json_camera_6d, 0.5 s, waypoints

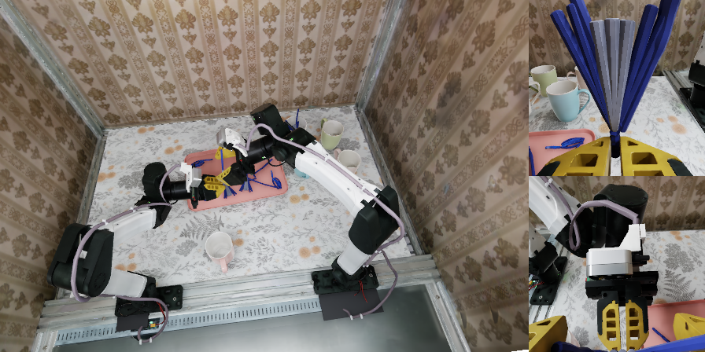R -119 -25 782, -90 34 27, -14 -81 57, 67. L -128 30 866, 99 -10 10, 13 83 -54, 3. Camera 961, -2 -54 -84
{"right": {"position": [-0.119, -0.025, 0.782], "rotation": [-0.416, -0.477, -0.774, -0.137, -0.809, 0.572], "gripper": 0.067}, "left": {"position": [-0.128, 0.030, 0.866], "rotation": [0.033, -0.544, -0.839, 0.135, 0.834, -0.536], "gripper": 0.003}}

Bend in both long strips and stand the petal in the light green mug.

{"right": {"position": [-0.117, -0.024, 0.781], "rotation": [-0.418, -0.478, -0.773, -0.136, -0.808, 0.573], "gripper": 0.062}, "left": {"position": [-0.128, 0.030, 0.865], "rotation": [0.032, -0.542, -0.840, 0.137, 0.835, -0.534], "gripper": 0.016}}
